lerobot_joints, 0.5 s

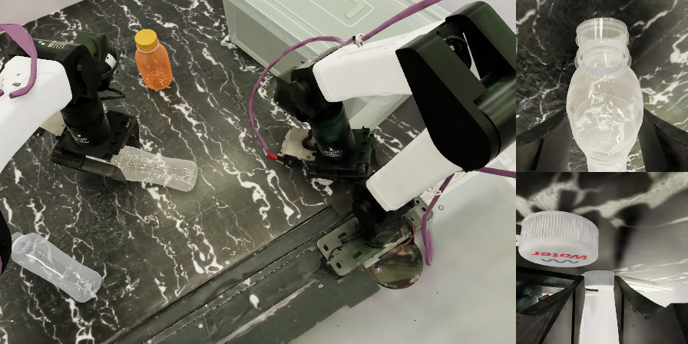R joints 5 79 30 -58 13 -37, 82 -358 13, -27 -25 -93, 69 -72 -1, 29. L joints -41 132 111 -69 -5 -85, 324 -2 31, 7 6 -100, 70 -71 0, 56. Camera -116 -3 705, 40 -25 -88, -53 -85 0
{"right_j1.pos": 4.9, "right_j2.pos": 79.1, "right_j3.pos": 29.9, "right_j4.pos": -58.5, "right_j5.pos": 12.7, "right_j6.pos": -37.4, "right_grip.pos": 33, "left_j1.pos": -41.4, "left_j2.pos": 132.0, "left_j3.pos": 111.2, "left_j4.pos": -68.8, "left_j5.pos": -4.9, "left_j6.pos": -85.2, "left_grip.pos": 65}

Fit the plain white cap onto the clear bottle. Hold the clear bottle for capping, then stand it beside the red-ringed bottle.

{"right_j1.pos": 12.2, "right_j2.pos": 80.5, "right_j3.pos": 43.5, "right_j4.pos": -69.9, "right_j5.pos": 8.5, "right_j6.pos": -30.1, "right_grip.pos": 21, "left_j1.pos": -45.4, "left_j2.pos": 126.2, "left_j3.pos": 115.0, "left_j4.pos": -71.0, "left_j5.pos": -13.8, "left_j6.pos": -75.3, "left_grip.pos": 53}
